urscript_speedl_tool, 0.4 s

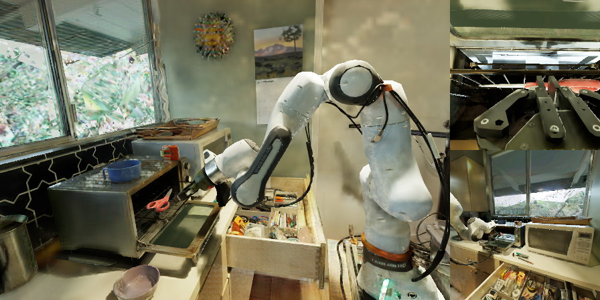R -191 351 793, -80 57 19, -23 0 -97, 13. Camera 508, -1 22 98, 100 5 0

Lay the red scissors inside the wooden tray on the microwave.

speedl(in_tool([0.000, -0.001, 0.000, 0.00, 0.00, 0.00]), a=5)
rq_move(210)
